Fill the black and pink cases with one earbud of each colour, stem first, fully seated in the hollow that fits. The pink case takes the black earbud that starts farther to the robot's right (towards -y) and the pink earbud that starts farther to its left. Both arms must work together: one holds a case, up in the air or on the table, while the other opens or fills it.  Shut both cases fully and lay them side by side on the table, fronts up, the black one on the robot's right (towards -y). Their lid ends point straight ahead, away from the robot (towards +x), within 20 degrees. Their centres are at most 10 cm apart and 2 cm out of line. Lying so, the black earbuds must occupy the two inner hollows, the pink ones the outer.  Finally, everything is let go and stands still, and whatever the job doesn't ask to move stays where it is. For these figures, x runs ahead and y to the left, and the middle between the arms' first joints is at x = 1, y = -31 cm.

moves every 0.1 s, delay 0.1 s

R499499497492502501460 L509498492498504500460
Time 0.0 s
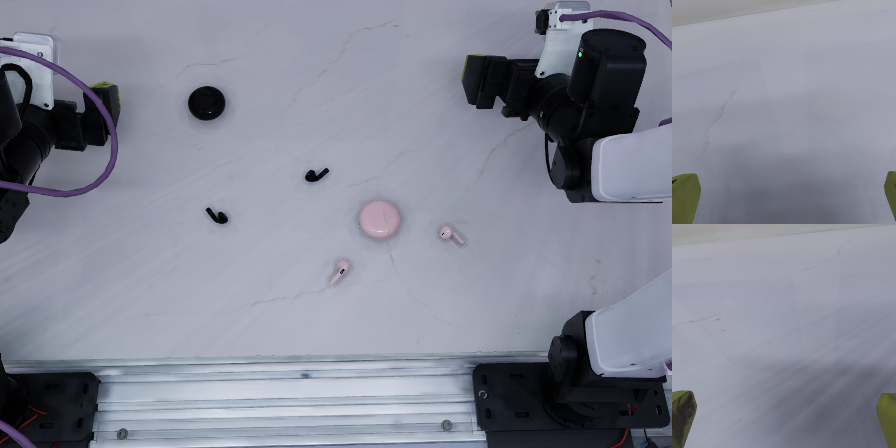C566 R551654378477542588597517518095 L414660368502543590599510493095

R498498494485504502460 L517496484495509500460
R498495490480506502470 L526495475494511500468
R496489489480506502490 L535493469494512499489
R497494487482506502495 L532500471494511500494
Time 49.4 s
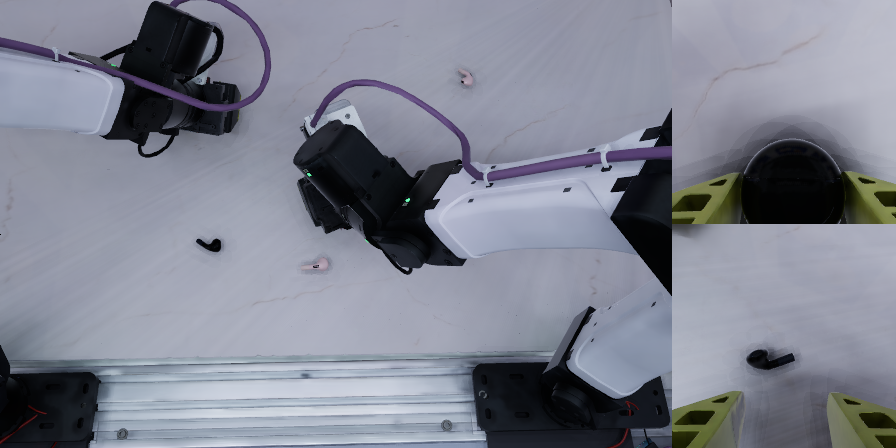C566 R495667341470571564590499544044 L455676371512581557598500480050

R497494503
R497496502
R497496502
R497496501
R497496502
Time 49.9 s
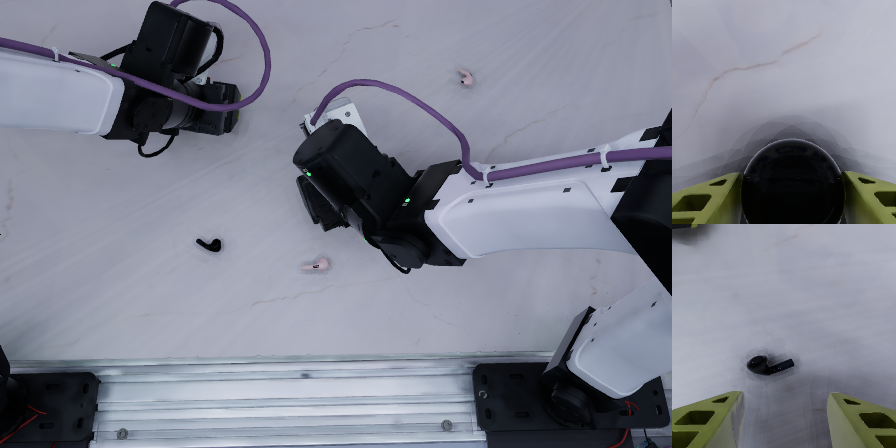C566 R495666341470570565590499543044 L455676371512581557598500480050

R498497501
hold
hold
hold
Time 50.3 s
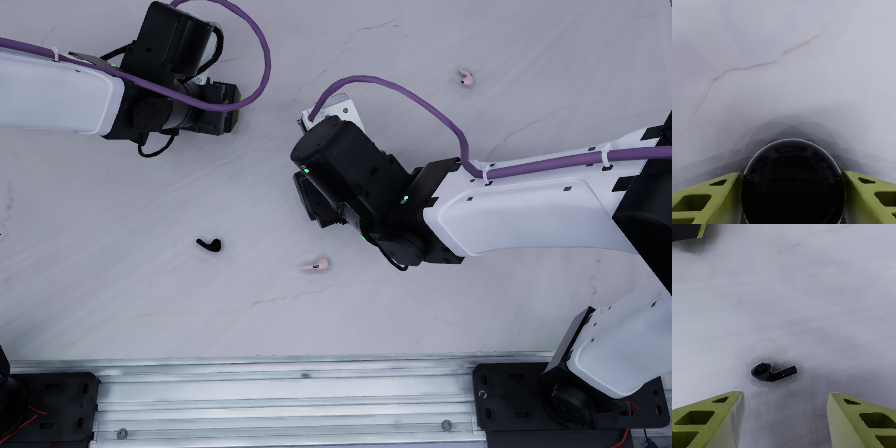C566 R494665342469570565590500543044 L455676371512581557598500480050

R496506503504498502500
R491511506507496503500
R489516507510495504500
R495518504508496502500
R498515503506497501500
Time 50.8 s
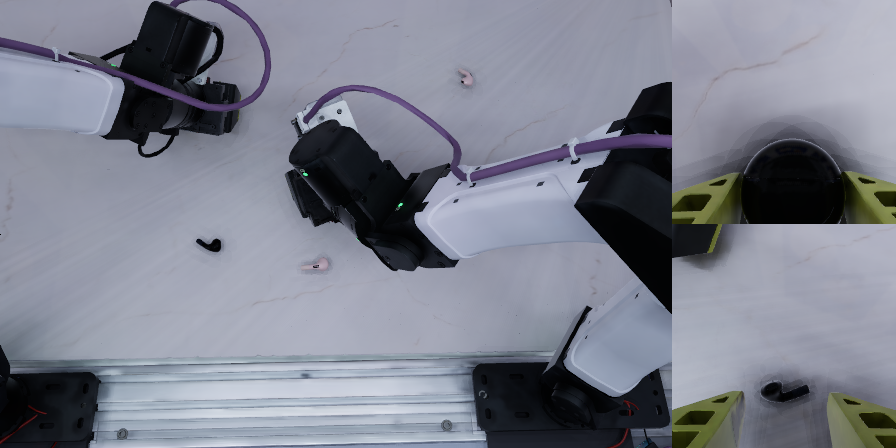C566 R491669343465565568589501545044 L455676371512581557598500480050

R497509504504498501500
R499510504503498500500
R502514503
R503514502
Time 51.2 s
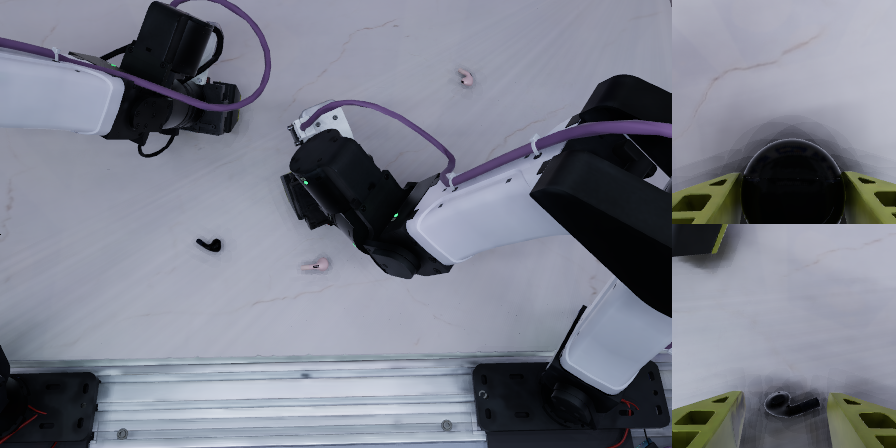C566 R489669345463562569589502546044 L455676371512581557598500480050

R503514501
R503514501
R504513501
R505511500
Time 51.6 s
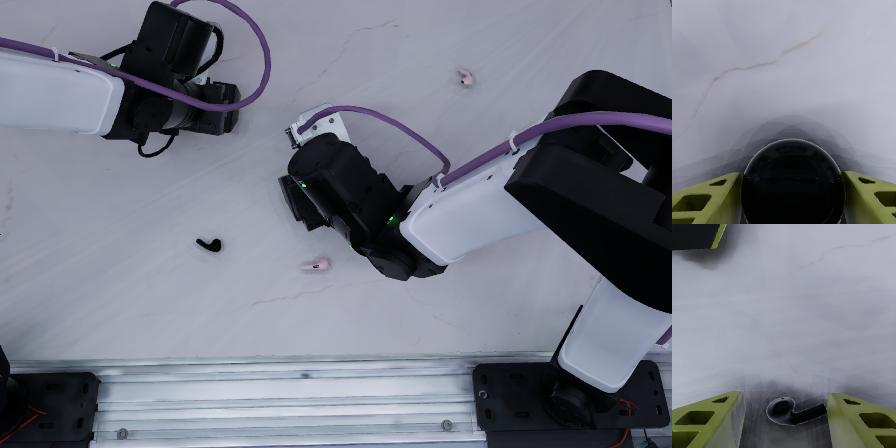C566 R488672345462561570588501547044 L455676371512581557598500480050

R505509500
R505508500
R506509500
R506509499
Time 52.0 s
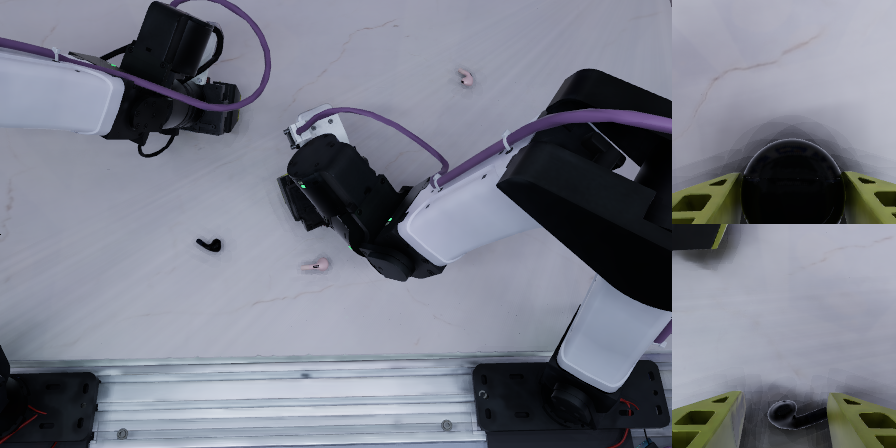C566 R488671346462561570588501547044 L455676371512581557598500480050

R506509498
R504507497
R503505497
R501502498
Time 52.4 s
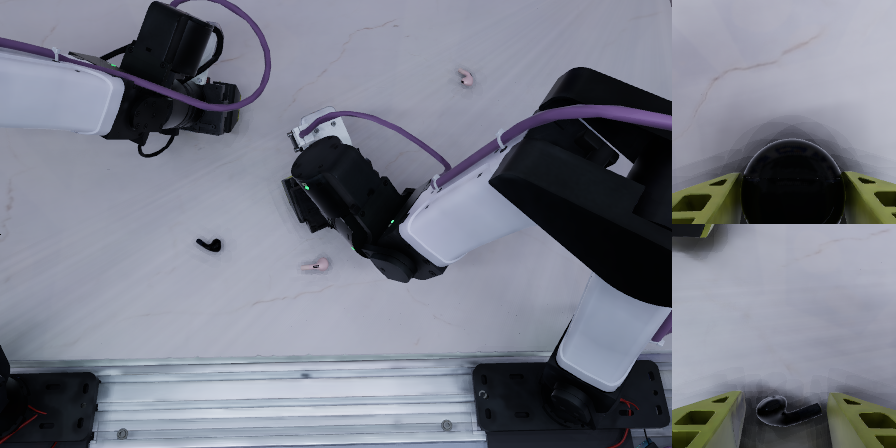C566 R490673346463561570588499547044 L455676371512581557598500480050

hold
hold
hold
R499501499
R500501499
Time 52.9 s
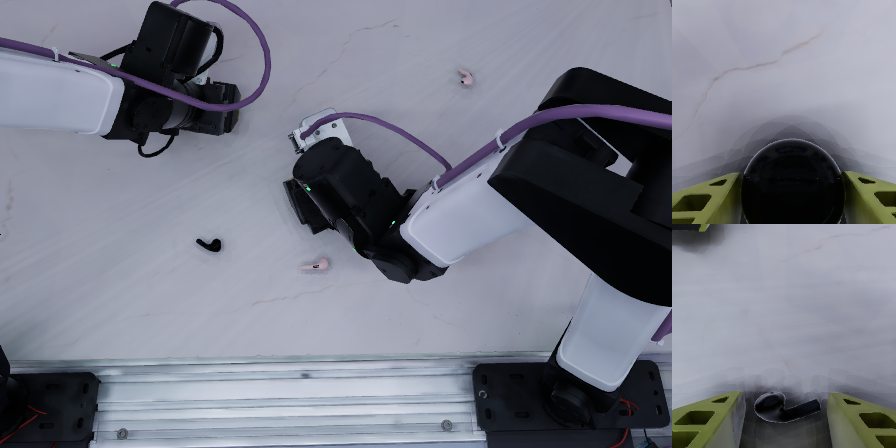C566 R490674346463562570588499547044 L455676371512581557598500480050

hold
hold
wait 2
R501501500500501500495
R501501500500501500495
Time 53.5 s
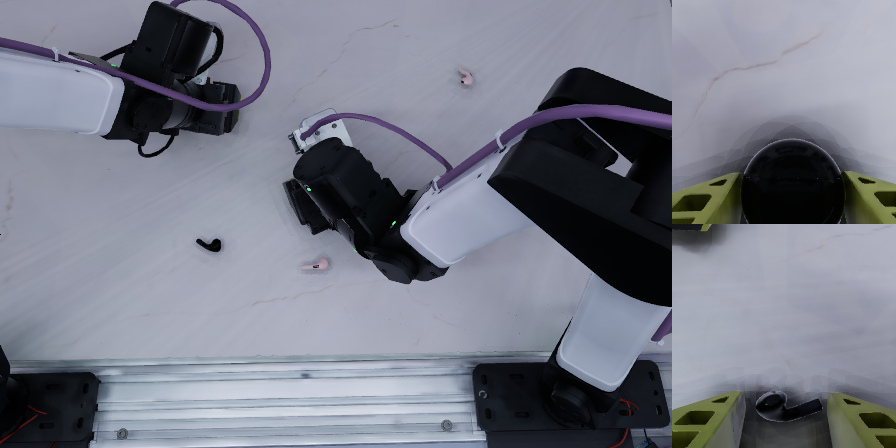C566 R489674345463561569588500548043 L455676371512581557598500480050

R500501500500501500494
R501501500500500500494
R501501500500500499494
R500501500500500499494
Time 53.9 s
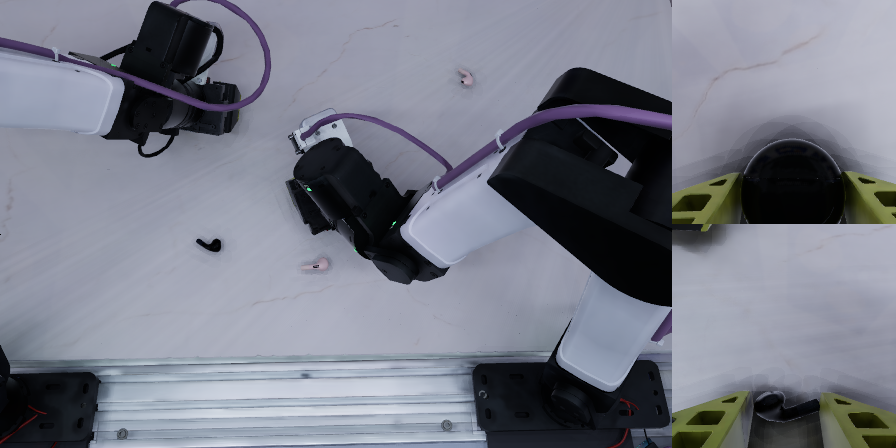C566 R490674345462561570588500548034 L455676371512581557598500480050

R500501500499500500494
R500501500499500500494
R500501500499500499495
R500501500500500499495
